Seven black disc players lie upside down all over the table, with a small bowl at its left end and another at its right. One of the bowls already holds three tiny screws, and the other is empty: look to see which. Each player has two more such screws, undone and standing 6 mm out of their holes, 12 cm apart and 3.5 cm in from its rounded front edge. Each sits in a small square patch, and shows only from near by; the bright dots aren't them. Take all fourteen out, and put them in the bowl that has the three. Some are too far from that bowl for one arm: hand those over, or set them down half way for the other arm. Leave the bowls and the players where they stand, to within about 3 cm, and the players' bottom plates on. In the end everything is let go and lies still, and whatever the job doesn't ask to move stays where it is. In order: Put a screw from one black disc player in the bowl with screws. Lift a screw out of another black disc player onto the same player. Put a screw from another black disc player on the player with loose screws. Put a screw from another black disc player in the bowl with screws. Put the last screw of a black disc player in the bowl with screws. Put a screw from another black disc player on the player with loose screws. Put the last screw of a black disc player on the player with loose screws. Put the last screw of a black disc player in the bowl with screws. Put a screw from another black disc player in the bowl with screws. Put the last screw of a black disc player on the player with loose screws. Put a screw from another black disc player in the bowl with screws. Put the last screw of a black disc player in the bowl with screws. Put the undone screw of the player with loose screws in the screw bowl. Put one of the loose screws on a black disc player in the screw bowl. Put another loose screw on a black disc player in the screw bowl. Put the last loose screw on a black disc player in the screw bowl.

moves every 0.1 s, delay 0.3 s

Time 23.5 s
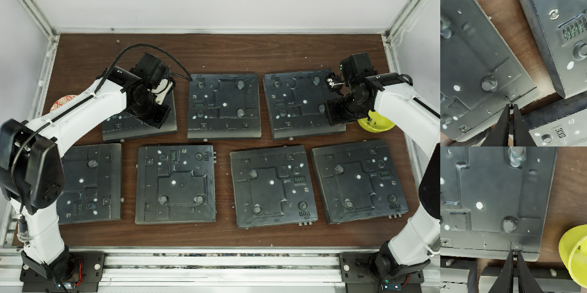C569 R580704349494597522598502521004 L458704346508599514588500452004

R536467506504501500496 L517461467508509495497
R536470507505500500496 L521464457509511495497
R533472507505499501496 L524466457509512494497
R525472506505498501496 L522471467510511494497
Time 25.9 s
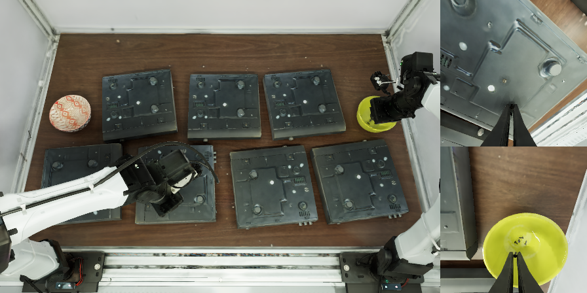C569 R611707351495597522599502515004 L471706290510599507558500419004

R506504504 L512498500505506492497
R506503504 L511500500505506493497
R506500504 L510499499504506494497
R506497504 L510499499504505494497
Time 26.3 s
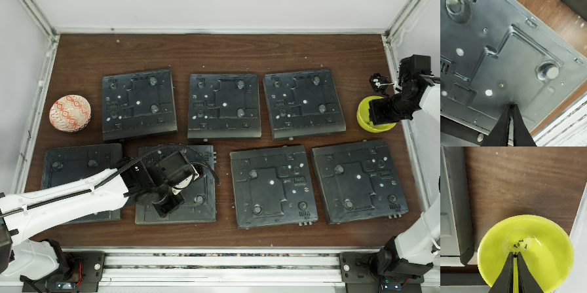C569 R612710352495597523599502515004 L472707290512599509556500417004

R506495503 L509499498503504495497
R506495503 L508499498503504495497
R506495503 L508499498502504495497
R505495502 L507499497502504495497
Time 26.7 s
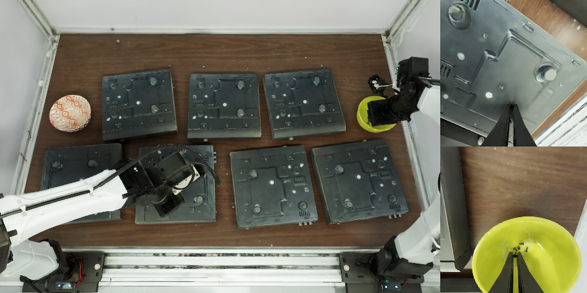C569 R612711352495597523599501515004 L473707291515598510555501416004

R505495502 L507499497502503496497
R503495502 L507499497502503496497
R501495503 L507499497502503496497
R500495503 L507499497502503496497
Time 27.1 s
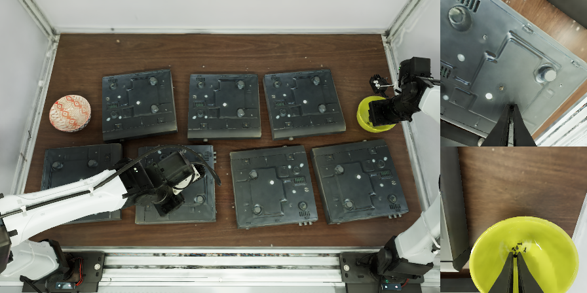C569 R613711352494597523599502515004 L473707291515598510555501416004

R500495503 L506499497502503496497
R500496502 L506499497502503496497
R500497501 L505499496502503497497
L505499496501503497497
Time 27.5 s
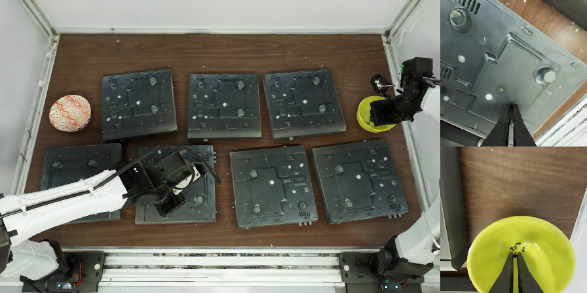C569 R613711352494597524599502516004 L473707291515598511555501416004

L505499496501503497497
L505499496501503497497
L505499496501503497497
L505499496501503497497
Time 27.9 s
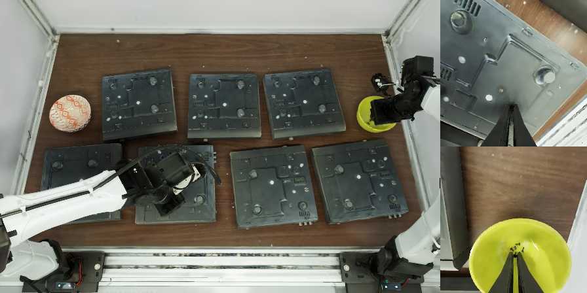C569 R613710353494597524599502516004 L473707291516598511555501416004

L504499496501503497497
L504499496501503497497
R500499500500500500514 L504499496501503497515
R500499500500500500514 L504499496501503497515
R500499500500500499512 L504499496501503497513
L506496496501503497500
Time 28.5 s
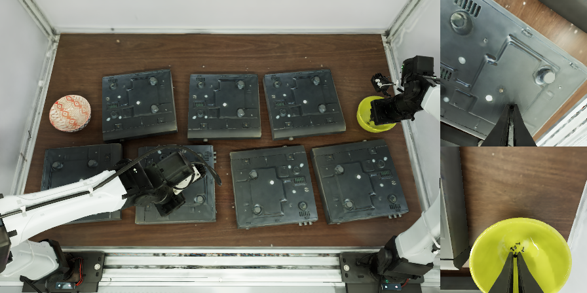C569 R613710352494597524599502516005 L473707291516598511554501416004

L506496496501502497500
L506496496501502497500
R500488500 L506485497500502497500
R500476500 L504474497
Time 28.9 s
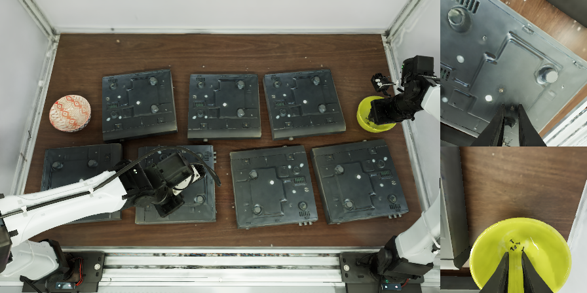C569 R613710352494597524599502516017 L473708291516598512554501416017

R499467499 L502467499
R497463496501499500500 L502459502
R488464485 L497456504503498497500
R479466477500497500500 L489459504503496497500
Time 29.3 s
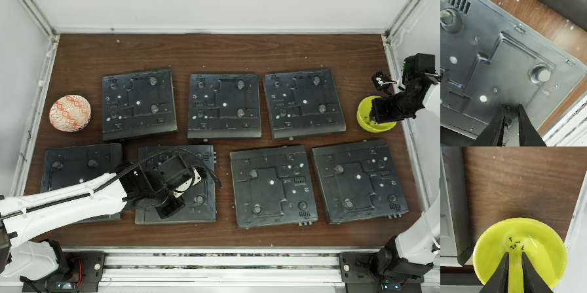C569 R613708353494597524599503516017 L473707289516598510552500415017

R470476470500496500500 L475467502503493498500
R463487464498495500500 L466474503502489499500
R470499467497497500500 L467483504502489500500
R473505469497498500500 L459491504501486501500
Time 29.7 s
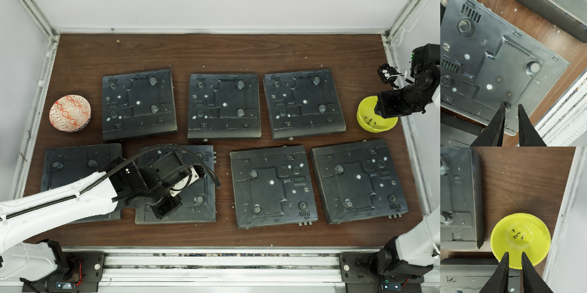C569 R611697351494596526598502518017 L472699289518598510552499415017

R474507471 L455494503501485501500
R475506472499500499500 L454494503501485501500
R473503475501499499500 L453492504502484501500
R473502477502499499500 L453493504502484501500
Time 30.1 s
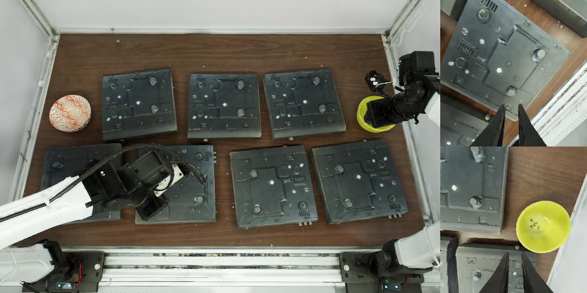C569 R600694342491597524597503524017 L464696288519598512558499418017

R477504478 L454496503501484501500
R475506477501499499500 L451497502501484502500
R476507478 L453498501501485501500
R477508479501500499500 L455499500501486502500
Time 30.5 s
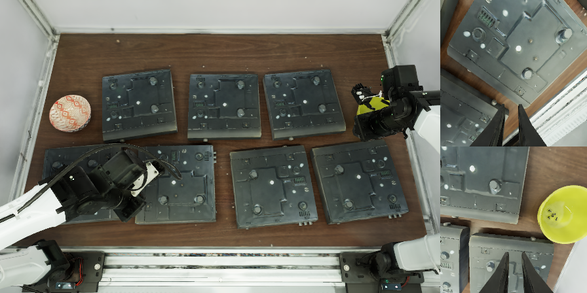C569 R591695333490597523596503527017 L451696287517597514567499426017

R485506486 L468498500501491502500
R489508489502501499500 L475500499500492502500
R491511490 L478503500500492502500
R490513489502500499500 L477505500500491501500
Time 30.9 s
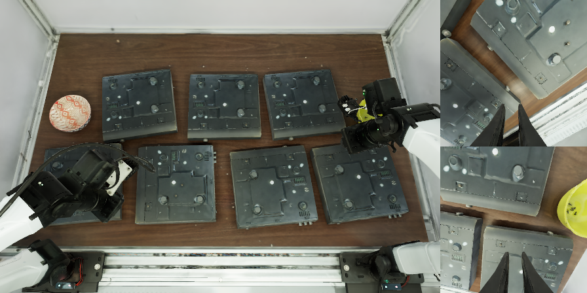C569 R583696326490597522595503531017 L438697288515597517578499437017

R489512490 L479503501501491501500
R492509494 L484500502502493500500
R495509496 L489501502502495500500
R497510498502501499500 L491502503502495500500
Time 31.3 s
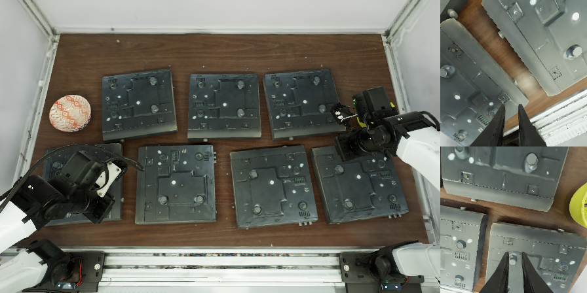C569 R579698321489597521595503532017 L431700287513598517583499444017

R499512499 L494503504502495500500
R499513499 L495502506502495500500
R499513499 L496501508503494499500
R499511499 L496498508503495499500
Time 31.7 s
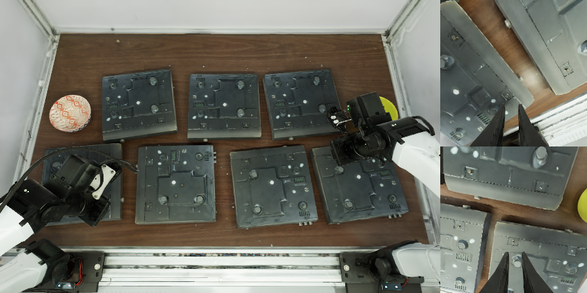C569 R578700320489597522594503533017 L429702285511598516584499446017

R500509499 L497497508503495499500
R501508499 L498494508503495500500
R501508498 L498494507503496500500
R501508498 L497494506502496500500
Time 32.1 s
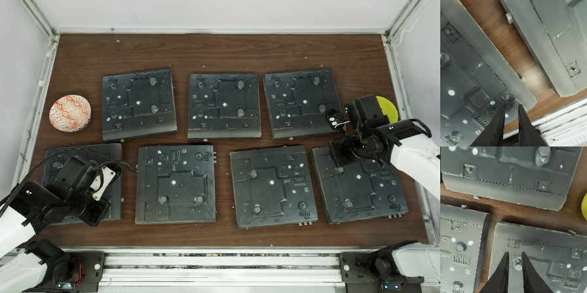C569 R577701320489597523594503533017 L428704286511598517584499447017

R501508498 L497494507502495500500
R501506498 L497494506502496500500
R501504500 L498494506502497500500
R501502501 L499495505
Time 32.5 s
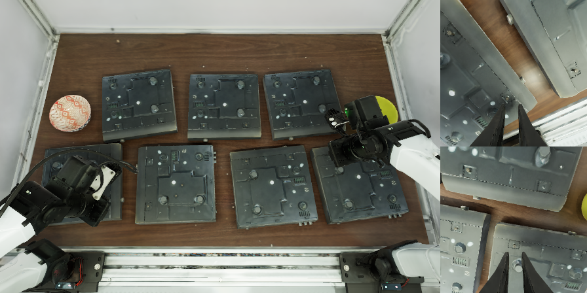C569 R577702320489597523595503533017 L428704286511598517585499447017

L500495504
L501495503
R500502499 L501496503
R500502498 L500497501
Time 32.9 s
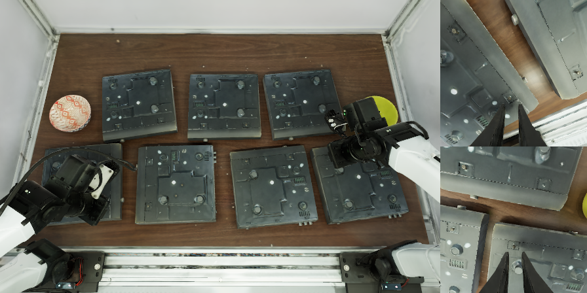C569 R577703320490597524595502532017 L428704286511598518586499450017

R500502499
hold
hold
hold
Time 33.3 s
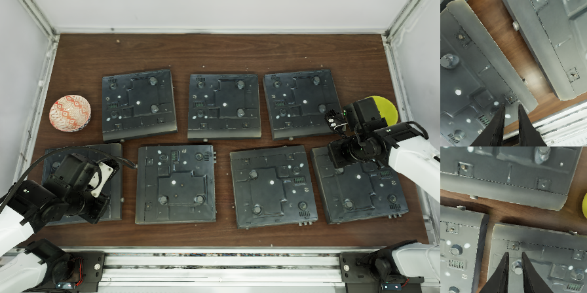C569 R578703320490597524595502532017 L428702288511597519587500450017

hold
hold
hold
hold
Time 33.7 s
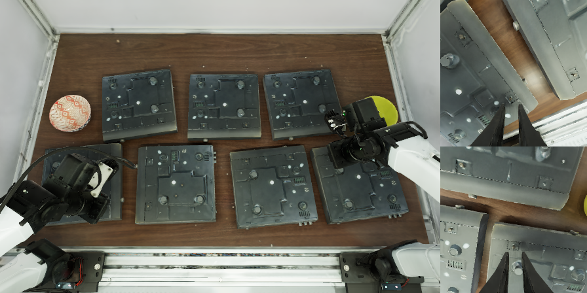C569 R578704320490597523595502532017 L428702287511598519587500450017

R499503499 L499505500
R499507499 L498508500
R499510498 L497511500
R499509499 L498512499
R499509501 L498515498
R499508502 L499517497
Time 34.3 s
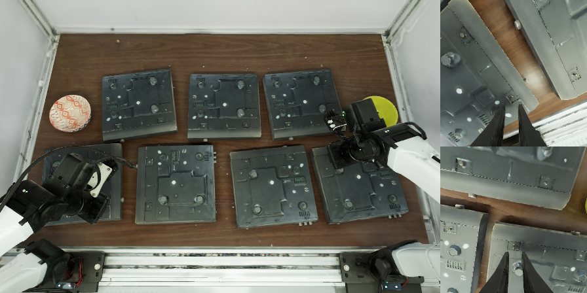C569 R577704320490597523595502532017 L428702288511598519587500451017

R499509502 L499519497
R500508501 L499517497
R499505502 L499515497
R500502501 L500512497
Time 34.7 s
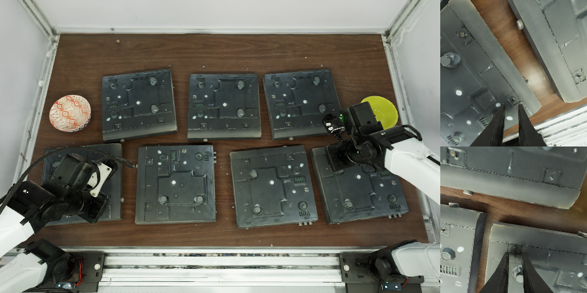C569 R577708319491597523595502532017 L427704288511597520587500451018

R500502501 L499511497
R500502501 L499511496
R500502501 L499512495
R500502501 L499510496
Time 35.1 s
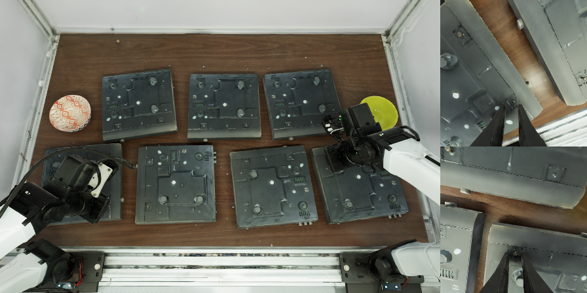C569 R577708319491597523595502532017 L427705288512597521587500451018

R500502500 L500505498
R500502500 L500502500
R500502500 L500502499
R500502500 L500502499
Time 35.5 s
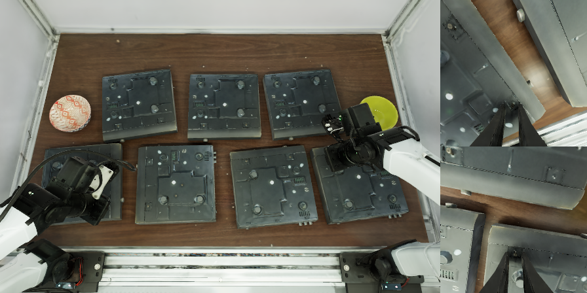C569 R577708320490597523595502532017 L427707287511598519587500451018

R500502500 L501502499
R500502499 L501502499
R500502499 L501502499
R500502499 L500502500
R500502499 L500502500
R500502499 L500502500
R500502499 L500502499
R500502499 L500502499
R500501499500499500483 L500501499500500500482
R500500500500499500483 L500500499500500500482
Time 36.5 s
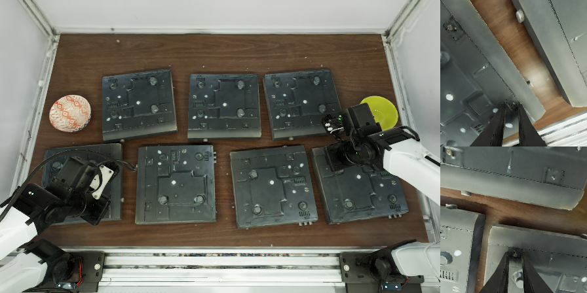C569 R577708320490597524595502532017 L427707288511597520587500450018

R500500499499499500492 L499500498499500500492
R501500498 L499500498
R501500498 L499500497
R500500498 L499500497
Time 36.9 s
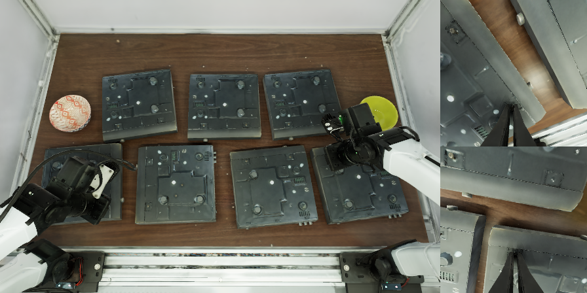C569 R577708320490596524595502532004 L427707288511597521587501450004

R500500498 L499500497
R501500498 L499500497
L499500497
L499500497
R500500498 L499500497
L499500497
L499500497
L499500497
L499500498
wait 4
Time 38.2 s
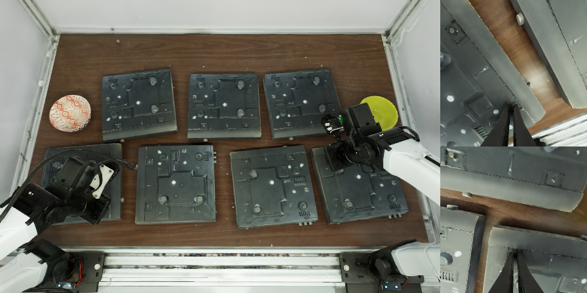C569 R577708320490596524595502533004 L427707288511597521587501450004

R501488498 L500488499
R501476499 L500476499
R500467500 L500467500
R500463500 L502462503
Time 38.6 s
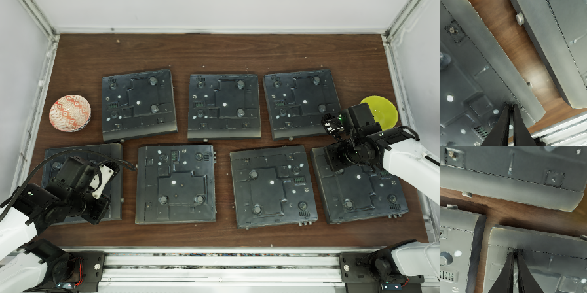C569 R577708320490597524595502533004 L427707288511597520587500450004

R499464503504500501496 L503466506
R498466505506500501496 L503470507503500499497
R505472512506501501496 L513477508504501499497
R512476519506501502496 L524481511504503498497
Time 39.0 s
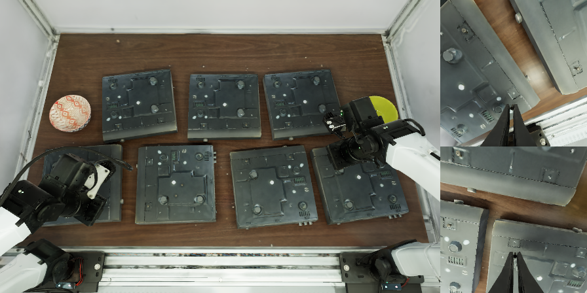C569 R577703318492598518595502533004 L426701286510598517587500450004

R521480530507502502496 L537485513505506498497
R528484536506503502496 L546488516505507498497
R529490538505502502496 L552488519506507498497
R527492537505501502496 L556487523508507496497
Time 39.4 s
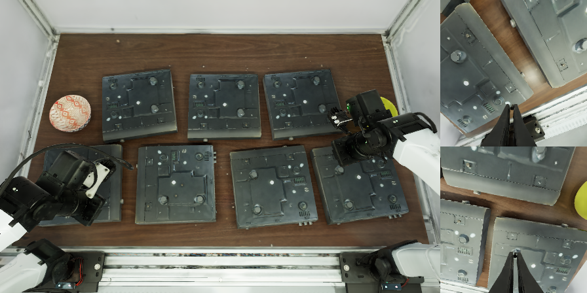C569 R580697320492598519595501532004 L429696285510598514585499447004

R524492535506501502496 L556486525510506495497
R524490536506501502496 L558486524510506494497
R525490537507501501496 L559486523509506494497
R526491537506501501496 L560486523509506494497
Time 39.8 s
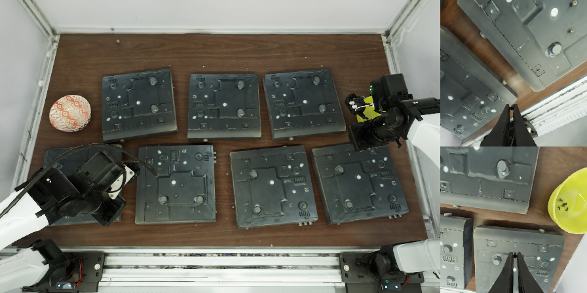C569 R590696328493598519596502526004 L440697284509599509577499437004

R526493536506501501496 L561488522508507493497
R526493536506501501496 L561488521508507493497
R526494536506501501496 L561489520508507493497
R525500534506502501496 L562493518508508493497
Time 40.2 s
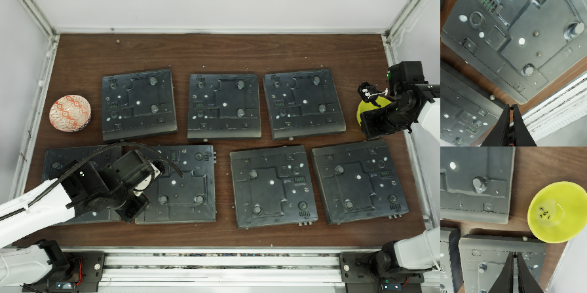C569 R599696337493598519597502523004 L454696286510599509571499430004

R524506533506502501496 L561497517507509493497
R521510530506502501496 L558500516507509494497
R515505527508501501496 L548497515507507493497
R510505526509501500496 L538501513507507493497
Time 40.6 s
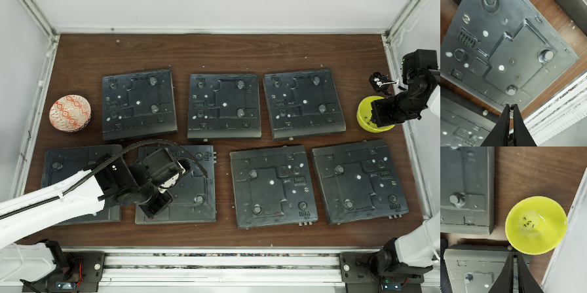C569 R607698344494598518598502521004 L467697288511599508565499424004

R506504524510501500496 L530504511507508493497
R505507523510502500496 L528507511507508493497
R505509521509502500496 L526509509506508494497
R505508517508502500496 L524509507505507494497
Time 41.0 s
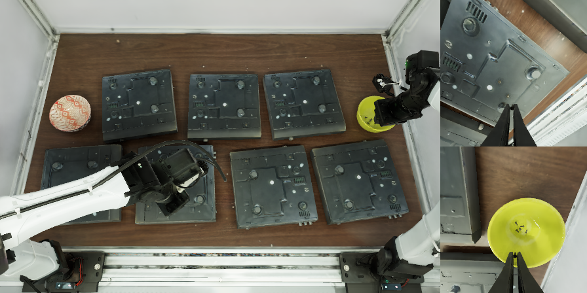C569 R612703347493598516598503519004 L475700290512599508560499420004

R504507515508503500496 L520509505504506495497
R504506514507503500496 L517509504504506495497
R503506513507503500496 L516509504504505495497
R503506513507503500496 L515510504504505495497
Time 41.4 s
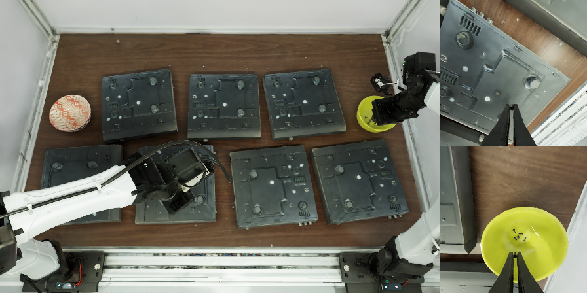C569 R612707349494598518598503519004 L478703291514599509555500417004

R503506512507503500496 L515509504504504496497
R503503512507503500496 L515506505503504496497
R503500513507503500496 L515503505503503496497
R503498512507503500496 L515501505503502495497
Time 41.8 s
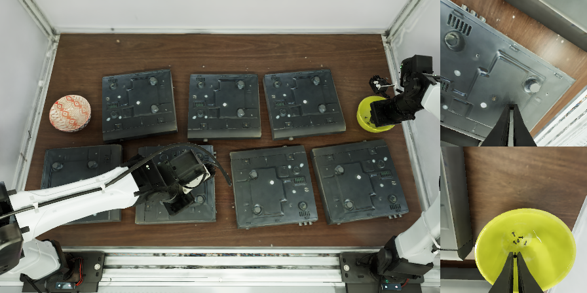C569 R612710350494598519598503519004 L479706291515598509552500415004

R503497512506503500496 L515499505504501495497
R503497511506503501496 L514499505504501496497
R503497511506503501496 L513500505504501496497
R503497510505503501496 L511500504503501497497
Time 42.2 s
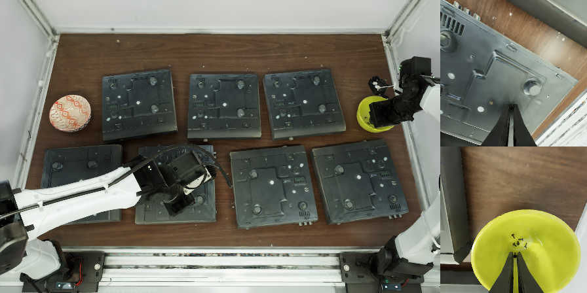C569 R612711350494598520598502519004 L479707291515598508551499414004

R502497507504502500496 L509500503503501498497
R500498505 L505499503
R499498502 L503499502
R499498501 L501499502
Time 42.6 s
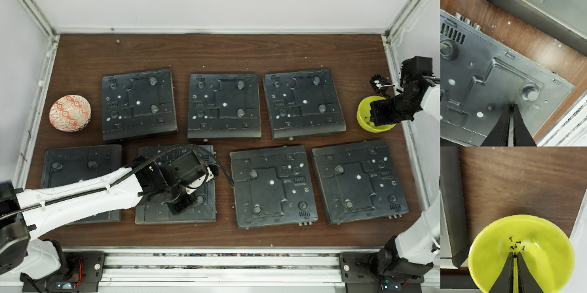C569 R613711352494597523599502516004 L481707292518598510550499413004

R499498499
R499498499
R499498499
R499498499
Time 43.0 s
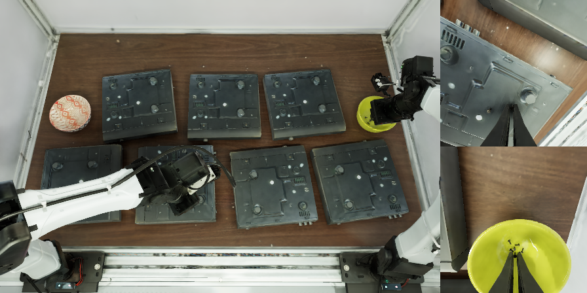C569 R613711353495597525599502515004 L482707292519598511549500413004

R499498499
hold
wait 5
R500499499500500500514 L500499499499500500515
R500499499500500500514 L500499499499500499515
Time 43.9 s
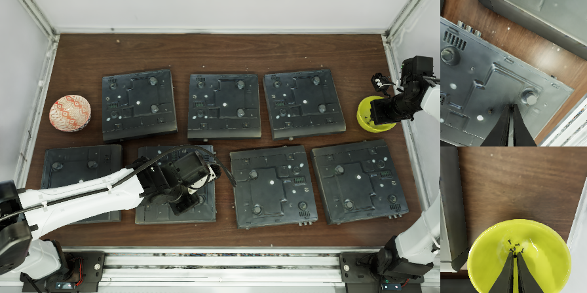C569 R613711353495597525599502515004 L482707292519598511549501413004

R500499500500500500512 L500499499499500500513
R500498500
R500498501
R500498501
R500486501 L500488500
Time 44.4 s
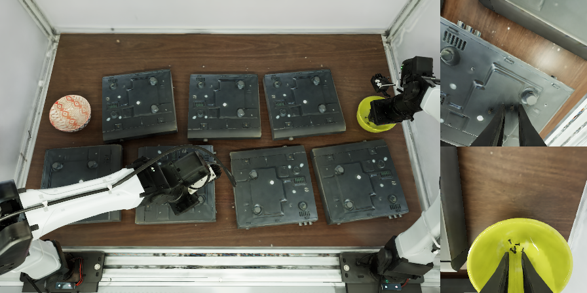C569 R613711352494597524599502515017 L482707292519598511549501413017

R500474501 L500477500
R498465502501499500500 L500471500
R496460505 L499468500
R485463502502497500500 L489471501500498499500
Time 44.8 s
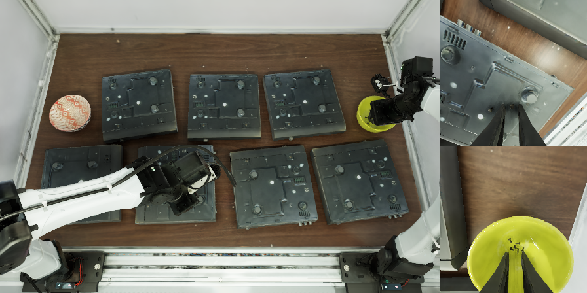C569 R613710352494597523599502515017 L482706292518598511549501413017

R474469497500495500500 L482472504501496499500
R460479495499493500500 L471477509501492498500
R453485496499493500500 L463482514501488498500
R464491498500496500500 L467490512500489499500
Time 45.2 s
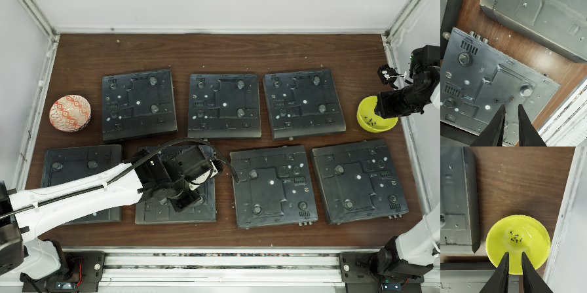C569 R612700352494597525599501516017 L483700292517598510550501413017

R467495499500497500500 L461498511499488501500
R469497499501498499500 L458503510499487501500
R471499499501498499500 L458505509499487501500
R465500498501497499500 L455502512500485500500
